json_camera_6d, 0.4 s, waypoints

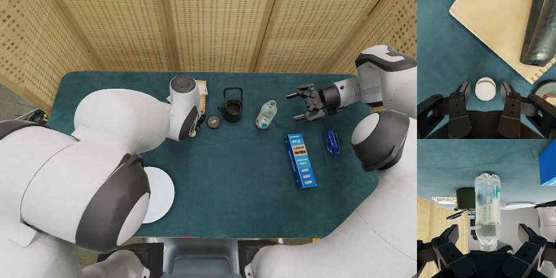R 316 -120 854, -93 25 26, 15 92 -36, 85. L -69 -33 920, 0 36 93, 78 -58 22, 45. Camera 871, 0 -36 -93
{"right": {"position": [0.316, -0.120, 0.854], "rotation": [0.332, 0.299, 0.895, 0.146, 0.921, -0.362], "gripper": 0.085}, "left": {"position": [-0.069, -0.033, 0.920], "rotation": [-0.621, -0.730, 0.284, 0.784, -0.579, 0.225], "gripper": 0.045}}

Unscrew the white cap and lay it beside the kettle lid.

{"right": {"position": [0.316, -0.120, 0.854], "rotation": [0.333, 0.298, 0.895, 0.147, 0.921, -0.362], "gripper": 0.085}, "left": {"position": [-0.069, -0.047, 0.880], "rotation": [-0.621, -0.730, 0.286, 0.784, -0.579, 0.225], "gripper": 0.050}}
